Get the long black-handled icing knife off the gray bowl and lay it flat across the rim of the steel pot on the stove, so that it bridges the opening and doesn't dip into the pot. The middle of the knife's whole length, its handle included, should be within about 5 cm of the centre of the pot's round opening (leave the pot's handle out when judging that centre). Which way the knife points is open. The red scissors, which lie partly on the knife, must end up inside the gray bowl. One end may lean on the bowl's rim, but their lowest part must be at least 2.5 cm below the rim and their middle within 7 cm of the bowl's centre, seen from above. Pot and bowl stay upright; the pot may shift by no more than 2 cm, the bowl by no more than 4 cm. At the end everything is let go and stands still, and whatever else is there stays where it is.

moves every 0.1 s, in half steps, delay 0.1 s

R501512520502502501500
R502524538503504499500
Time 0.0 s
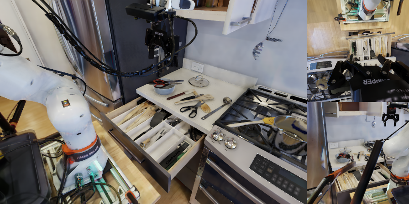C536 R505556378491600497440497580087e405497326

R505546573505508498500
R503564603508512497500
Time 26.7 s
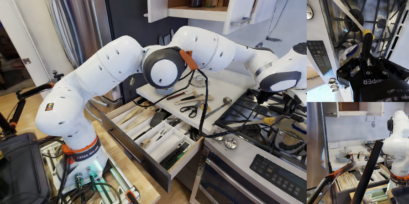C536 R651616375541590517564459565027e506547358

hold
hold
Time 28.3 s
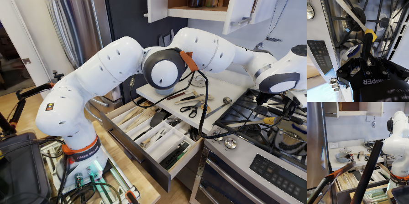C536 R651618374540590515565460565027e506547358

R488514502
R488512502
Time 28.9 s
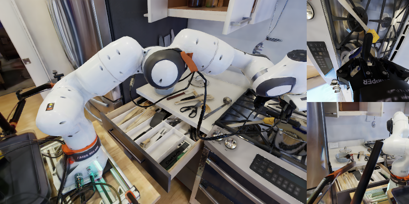C536 R650622374540590514566461565027e506547359

R492510503
R494510504
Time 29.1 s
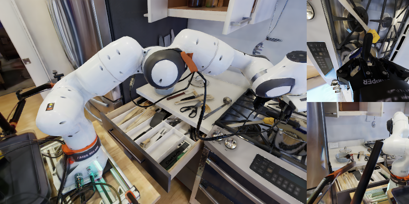C536 R650623374540591514566461565027e506547359

R494512504
R495514507
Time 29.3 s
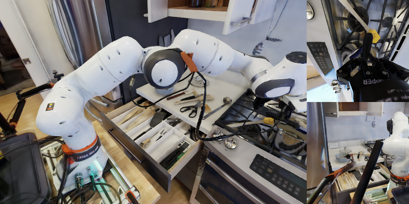C536 R650623374540591514566461564027e506547359

R493518506
R493522506
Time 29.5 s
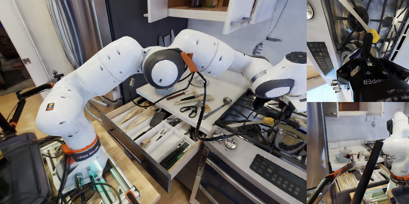C536 R650623374540590514566461564027e506547359

R493526506
R493530506
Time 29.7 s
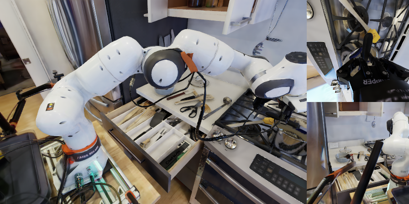C536 R650623374541590514566461564027e506547359

R493530506
R491530505
R491530505
R491530505
R491530505
R491528505
R491528505
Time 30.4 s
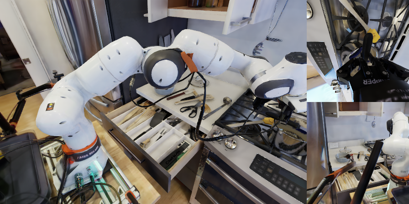C536 R650623374541590514565460564027e506547359

R491528505
R491530505504496502519
R491530505504496502519
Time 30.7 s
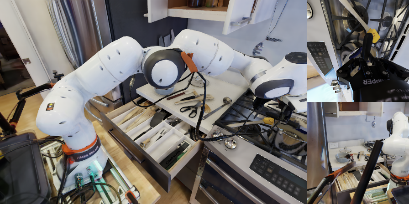C536 R650623374541590514565460564027e506547359

R491530505504496502519
R493526506503496499518
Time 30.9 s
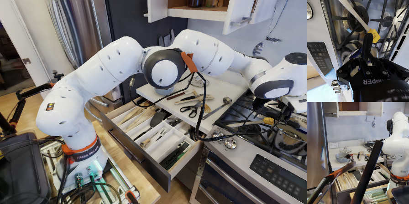C536 R649626374540591514566461564036e506548359

R500508504503496497509
R503490503
